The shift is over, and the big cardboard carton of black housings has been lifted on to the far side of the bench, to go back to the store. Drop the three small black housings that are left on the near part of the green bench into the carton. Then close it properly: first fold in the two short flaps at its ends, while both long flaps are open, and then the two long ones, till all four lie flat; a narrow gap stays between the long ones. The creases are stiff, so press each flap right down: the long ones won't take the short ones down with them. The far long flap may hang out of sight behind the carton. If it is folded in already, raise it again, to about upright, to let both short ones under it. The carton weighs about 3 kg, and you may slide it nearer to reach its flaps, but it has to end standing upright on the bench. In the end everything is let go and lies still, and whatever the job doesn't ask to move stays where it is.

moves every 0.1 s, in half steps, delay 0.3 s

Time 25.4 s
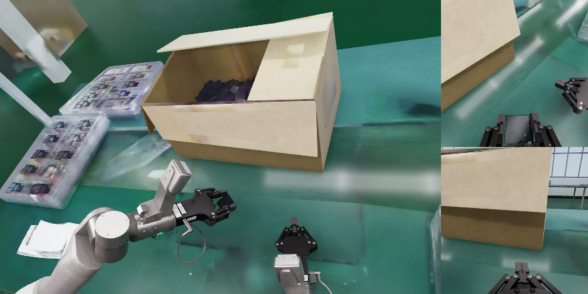C547 R496664328509500600600500491000e537635205 L461642337570554546552506415039e348626265

L488410592511474482490
L489410592511476482490
L491410591511476482490
L495430583508482487490
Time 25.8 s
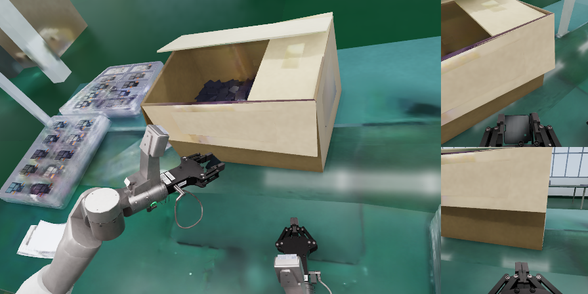C547 R496664328509500600600500491000e537635205 L458624357565541564568504427039e356628270

L502448573503488491490e534486546
L504458570502488493490
L504470545503492495490
L512480544
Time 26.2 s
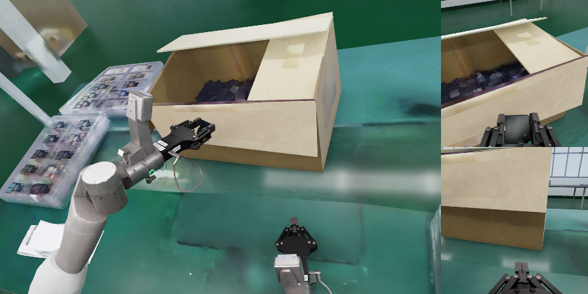C547 R496664328509500600600500491000e537635205 L456613372560532573577502436039e364629276

L515486560499496498490
L517482572
L514486544
L514494544498498501490
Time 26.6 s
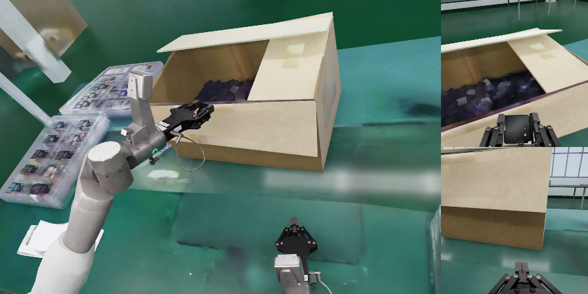C547 R496664328509500600600500491000e537635205 L457608383557531576580500440039e369626283

L524500555497500503490
L526498563497500503490e529460545
L516496543
L515496533498500501490
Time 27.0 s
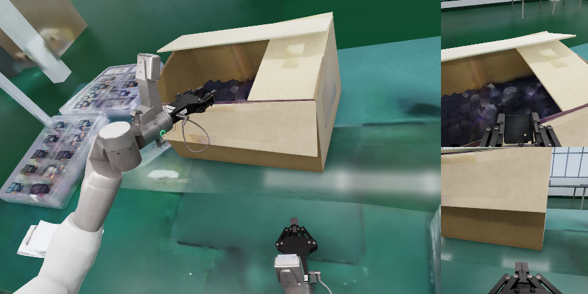C547 R496664328509500600600500491000e537635205 L460608394556532577581499441039e374622290

L517498532496500501490
L514496531
L512496525
L511498520498502501490
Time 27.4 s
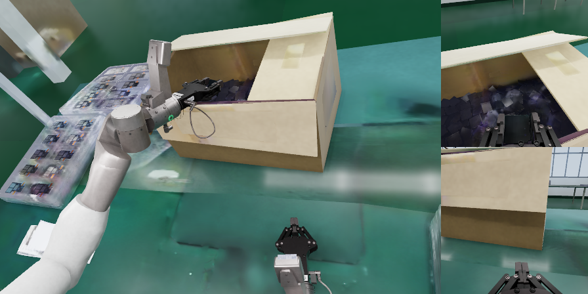C547 R496664328509500600600500491000e537635205 L463609403554535576581500442039e378617296

L509496516
L509494514
L509496514
L511496513
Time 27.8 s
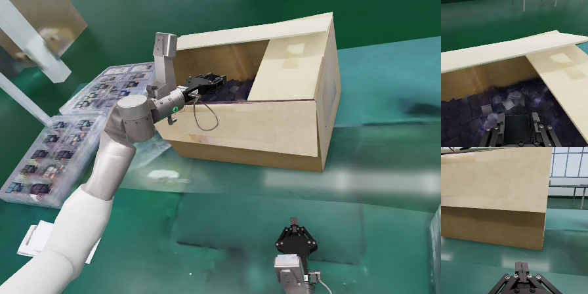C547 R496664328509500600600500491000e537635205 L465609409554537575581499442039e381613299

L509494514500500500490
L508494506500500500514
L506494500500500500512
L504494499500502500509
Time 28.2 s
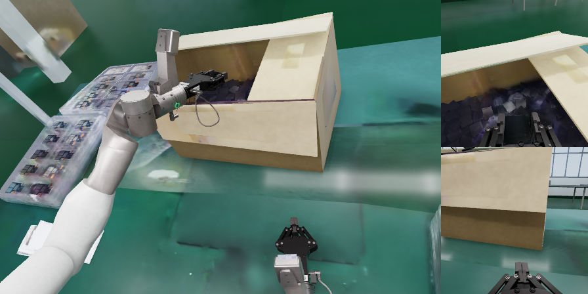C547 R496664328509500600600500491000e537635205 L465610411554537575581499442039e383611301

L504494499
L502494499
L500496500
L500496500
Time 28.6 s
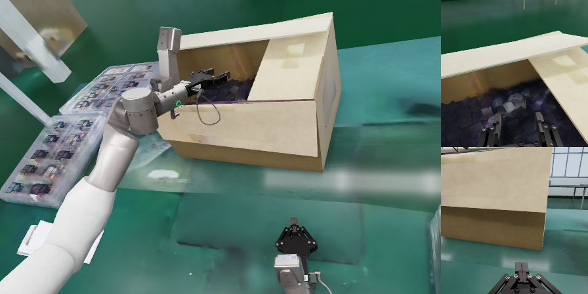C547 R496664328509500600600500491000e537635205 L466610412554538575581499442049e384611301

L502496499
L502496499
hold
hold
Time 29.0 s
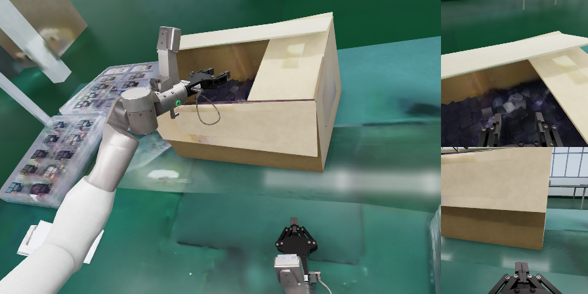C547 R496664328509500600600500491000e537635205 L466609412554538575581499442049e383611301

hold
L491496471
L482494443
L474494433
L472498433
L470498432
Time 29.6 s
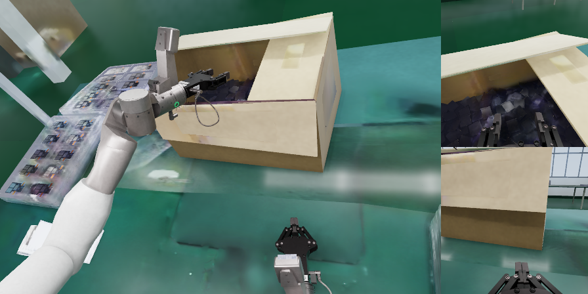C547 R496664328509500600600500491000e537635205 L465608406555538575581500441049e381613299

L468498433
L457508444502498499460
L444520455503496497460
L439528461501496497463e432516452
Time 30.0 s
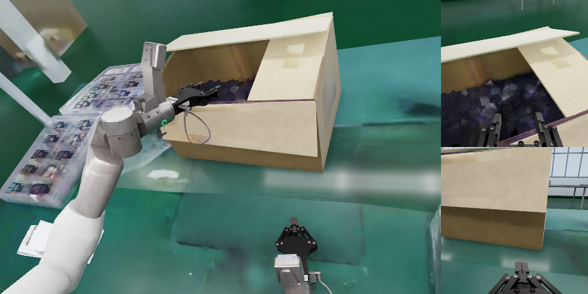C547 R496664328509500600600500491000e537635205 L460607392555538575581499441049e374620292

L439536482502496499482e430502459
L435542502504494501500
L435550506504494499500
L437548512504494499500
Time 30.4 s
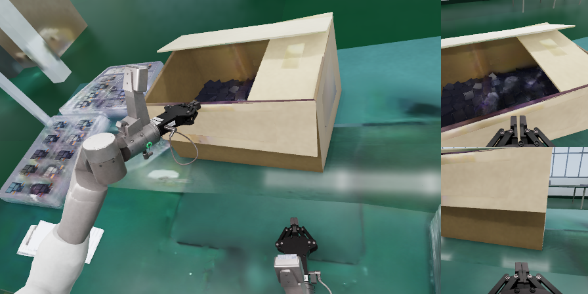C547 R496664328509500600600500491000e537635205 L449610385554534577582499443000e364624283

L437550518
L435552521502494499500
L431550522504494499500
L435554521502494499500
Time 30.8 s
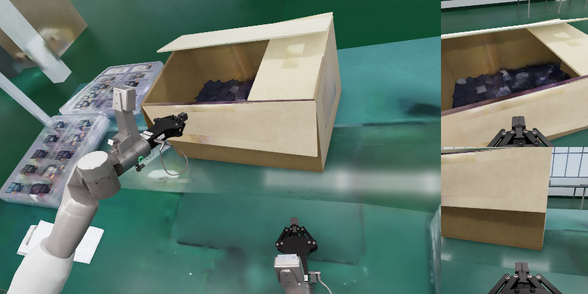C547 R496664328509500600600500491000e537635205 L439618387553531579583500444000e355624277

L433554521502494499500
L435552521502494499500
L431552522502494499500
L433550521504494499500
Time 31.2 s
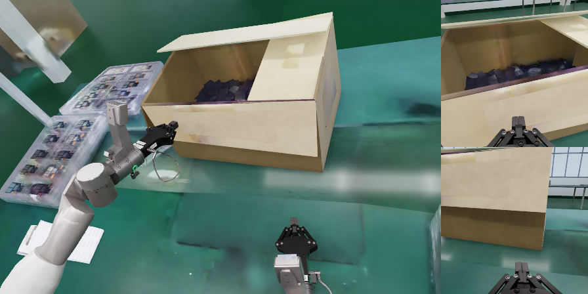C547 R496664328509500600600500491000e537635205 L428626391551527581585500447000e348623272

L433552521504494499500
L435552519501494497500
L433552521502494499500
L433550521502494499500
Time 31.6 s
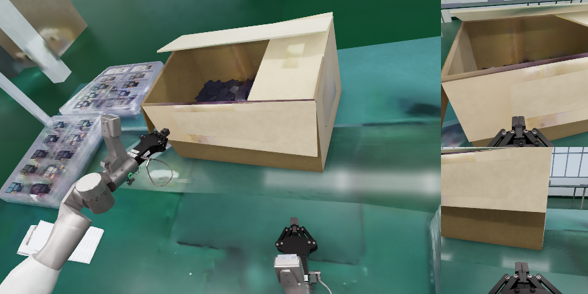C547 R496664328509500600600500491000e537635205 L416635395550524584586500449000e345622268

L433552521502494499500
L437546520502494499500
L457534512
L467526508502496499500e511512496
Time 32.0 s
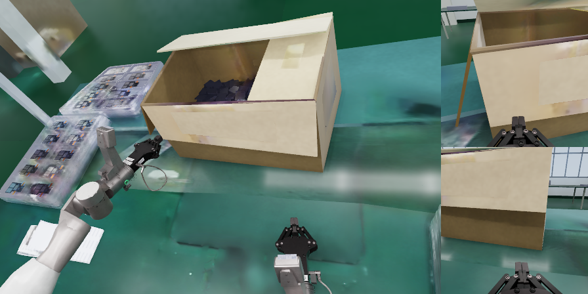C547 R496664328509500600600500491000e537635205 L403644399548520586587500451000e344622266

L470522510e512512498
L468528510499496498500
L471522509
L479514507501496497500
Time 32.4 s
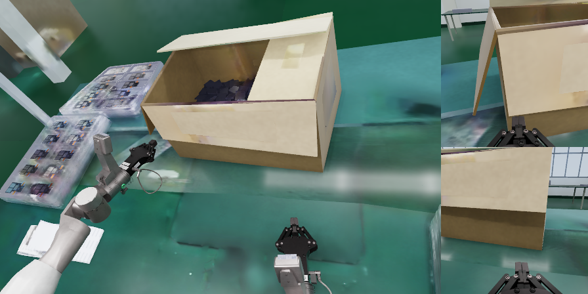C547 R496664328509500600600500491000e537635205 L397649401546519587588501453000e345623266

L481510506
L485512505
L483512505
L485510507
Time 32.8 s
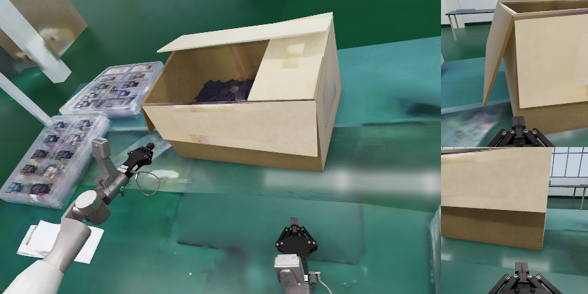C547 R496664328509500600600500491000e537635205 L393653403545517588589500454000e346624266

L487510506502498499500
L492506502
L496506499
L498504501
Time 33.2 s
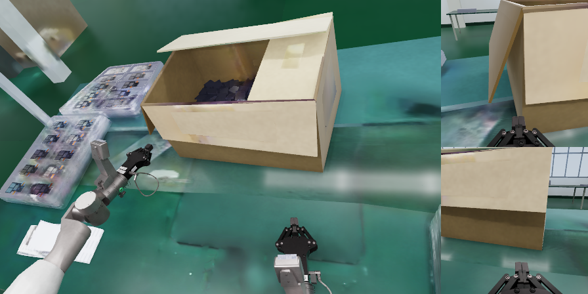C547 R496664328509500600600500491000e537635205 L390654404545517588589500455000e347624267

L498504501
L498504501
hold
hold
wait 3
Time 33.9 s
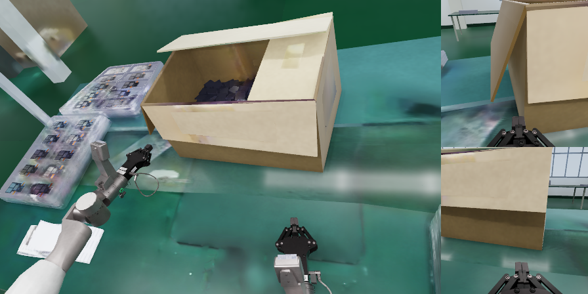C547 R496664328509500600600500491000e537635205 L390655404544517588589500455000e348625268

L505500523
L512500544
L518498557
L516498558
L516498558
L517500560
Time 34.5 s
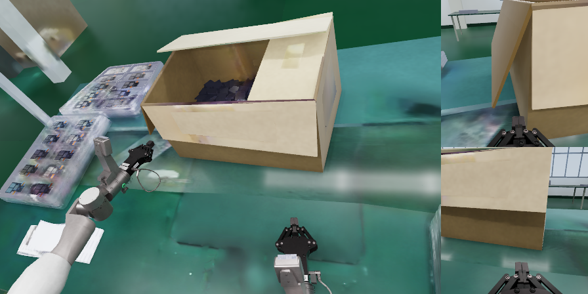C547 R496664328509500600600500491000e537635205 L391655409544517588589500455000e351625272

L487486544506492498500
L455472529511486494500
L437452520515482493500
L437434520518480492500
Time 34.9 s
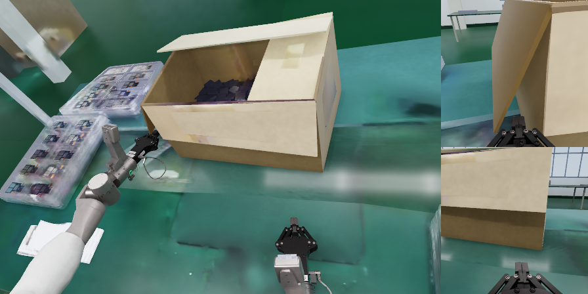C547 R496664328509500600600500491000e537635205 L393655420544516589590500456000e359623282

L445410518521482493500
L450402514521484493500
L465392509520488491500
L480392504516492491500
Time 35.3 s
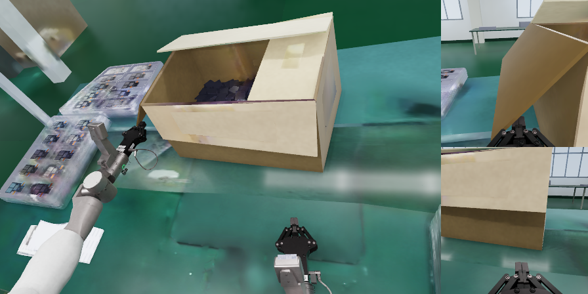C547 R496664328509500600600500491000e537635205 L383644425533504594594500467000e359622283

L501394497513498489500
L513394494513502489500
L537408486512502486500
L555416480511502482500
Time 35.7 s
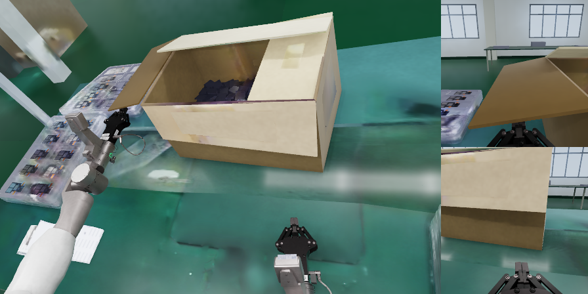C547 R496664328509500600600500491000e537635205 L377624427526491596597497474000e357622282

L570442476510504480500
L570462476508504480500e539530490
L562478478507504483500e539528492
L525486459507502489500
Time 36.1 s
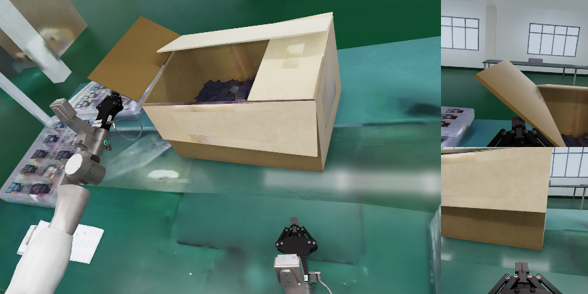C547 R496664328509500600600500491000e537635205 L386604424525479595595488472000e358624280

L491496438507500496500
L480504445
L507506468511498494540
L528504483518498492540
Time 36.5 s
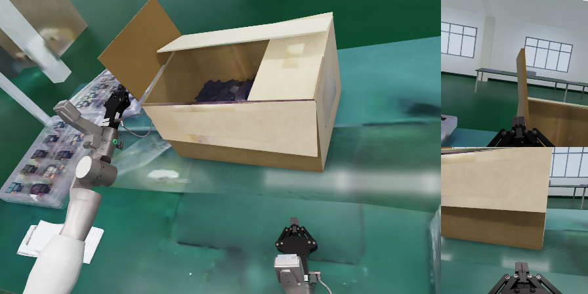C547 R496664328509500600600500491000e537635205 L393601417525472593594482470000e362628277

L527514493509500495535
L513510502501500497515
L508498525
L515500539
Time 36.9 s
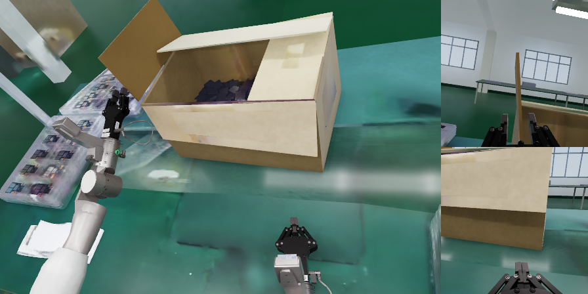C547 R496664328509500600600500491000e537635205 L395602411522463590593481469040e363631273

L517500541
L512500524
L509500520
L509500520
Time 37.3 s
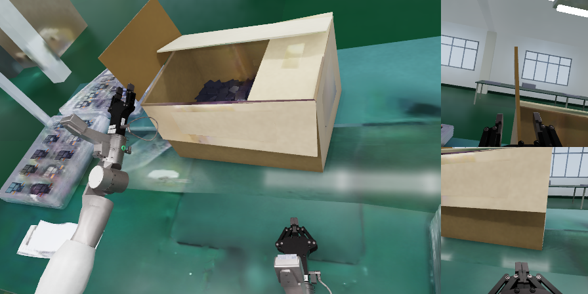C547 R496664328509500600600500491000e537635205 L396602416522463590593480470043e366630276

L511500520
L509500516
L509500514
L507500515
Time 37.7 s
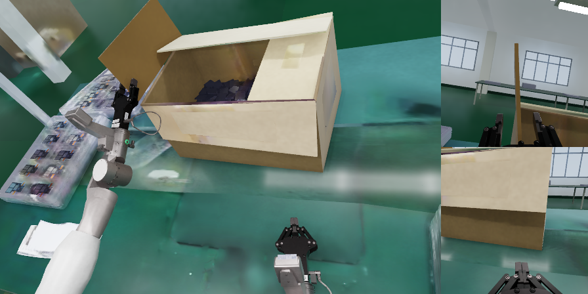C547 R496664328509500600600500491000e537635205 L398602421521463590593480470043e369628281

L507502515
L506502513
L506500506498500501487
L505500503498500501487
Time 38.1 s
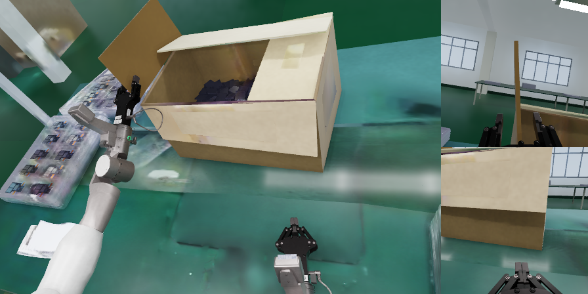C547 R496664328509500600600500491000e537635205 L399602424521463590593480470043e371627284

L504500501501500502491
L504500499
hold
hold
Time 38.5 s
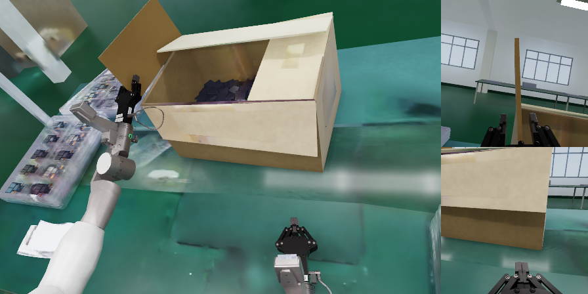C547 R496664328509500600600500491000e537635205 L399602425521463591593480470031e372627285

hold
L502500499500502500470
L502500499500502500470
L502500499500500500482
hold
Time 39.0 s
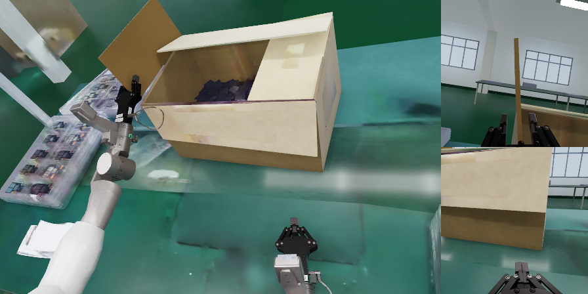C547 R496664328509500600600500491000e537635205 L399602425521463590593480470018e372626285

hold
hold
hold
hold
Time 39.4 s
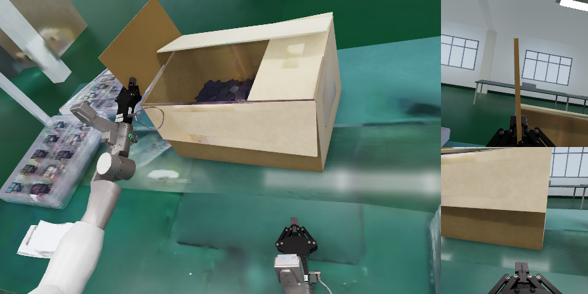C547 R496664328509500600600500491000e537635205 L399602425522463590593480470005e372626285

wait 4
L508488498
L511478496
L518462492502498499496
L525448486504494499496
L528444457506496498495
L531446431508502498495
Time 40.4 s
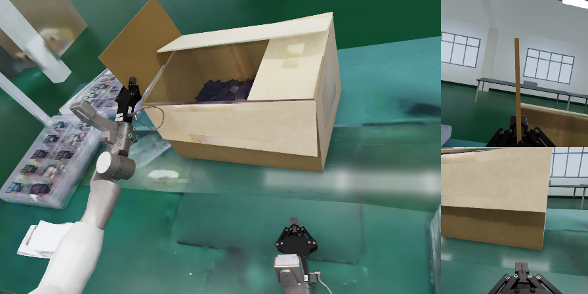C547 R496664328509500600600500491000e537635205 L399602425519466592594480473006e371627283

L524458419510500497495
L518466419510494497496
L513466437509496495496
L513462435509496495496
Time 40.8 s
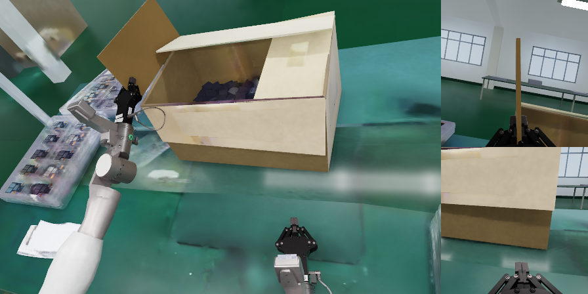C547 R496664328509500600600500491000e537635205 L403599415516467593595479476005e369631277

L512460425509494495496
L511456436509496495496
L511456436511496496496
L508456426511494496496
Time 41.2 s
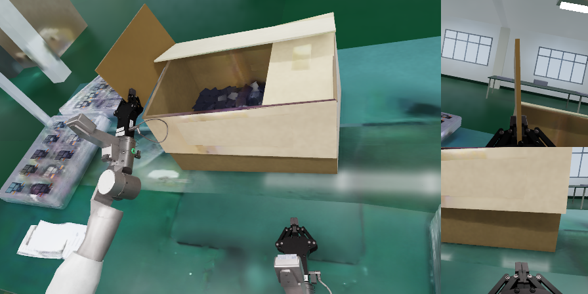C547 R496664328509500600600500491000e537635205 L404600405511468594596478481005e368635269

L509456436511496494496
L510456434511496494495e511514461
L509456424511492494495
L508458434511494494495
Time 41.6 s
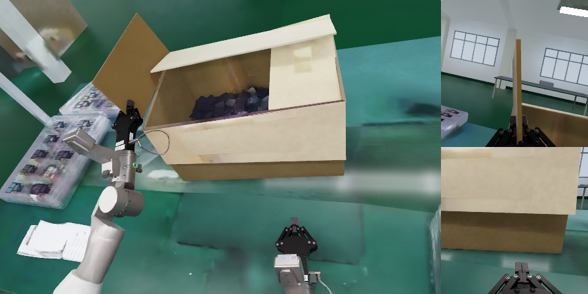C547 R496664328509500600600500491000e537635205 L406600394506468595596476486006e367638261

L508456434511496496495
L507458424511494496495
L508456434511494494495
L510458434511494494494
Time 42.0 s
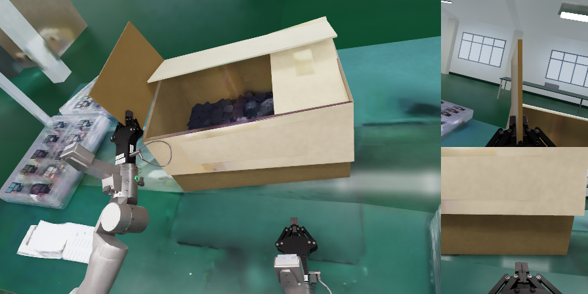C547 R496664328509500600600500491000e537635205 L407600381499468595596475492006e369641251

L509460424511494494494
L509460436511496494494
L508460434509496495494
L507460424511492494494
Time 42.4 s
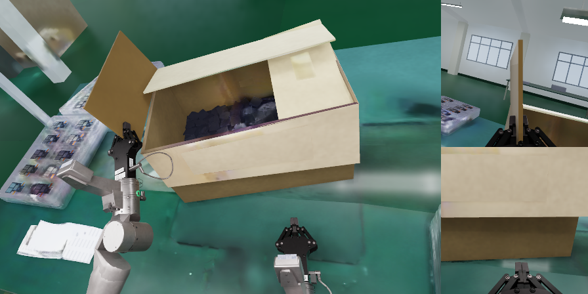C547 R496664328509500600600500491000e537635205 L408599371494468595596474497007e370642245

L506460435511494494494
L508462439511500496494
L505462437510502497493
L503462451510502497493
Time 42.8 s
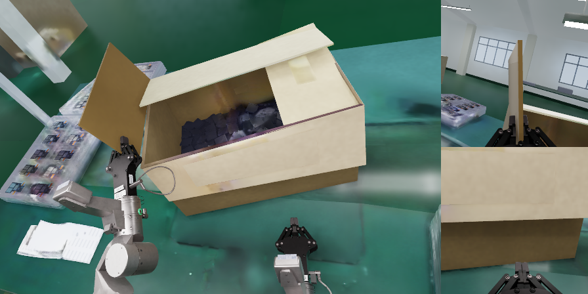C547 R496664328509500600600500491000e537635205 L409599359488469594596472503007e371642236

L497470472512500498492
L491478484512500498492
L486486490510500499492
L484488495510500499492
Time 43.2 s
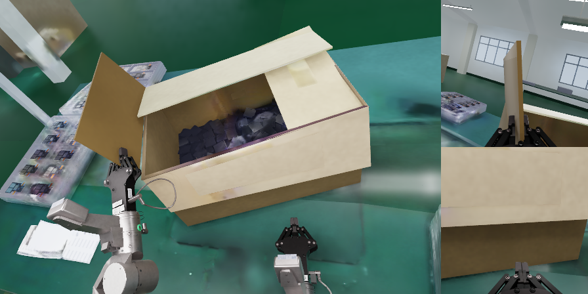C547 R496664328509500600600500491000e537635205 L411599351488469594596471503009e370641230

L484488495510500499492
L488482495509500501492
L486486496506500500492
L484490497506498500491
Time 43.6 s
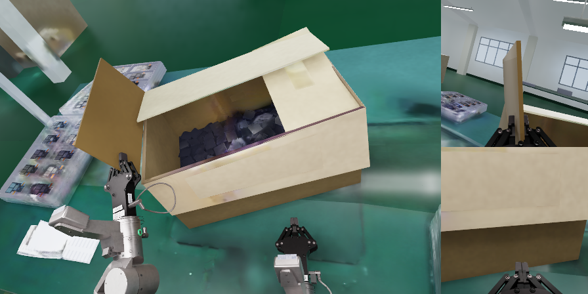C547 R496664328509500600600500491000e537635205 L409602350488467594596471502009e368640228

L482496497506498500491
L480500498
L479504498
L481504500
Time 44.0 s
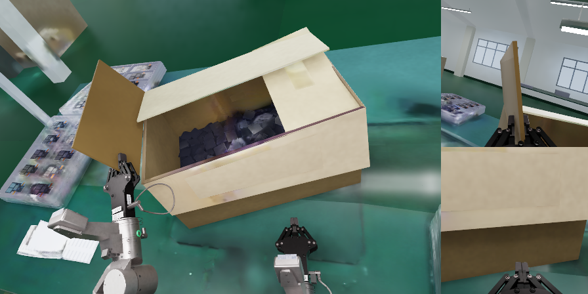C547 R496664328509500600600500491000e537635205 L408602350490465593596471500010e366640228

L483504499
L484502501
L484502501500496500536
L484502501500496500536
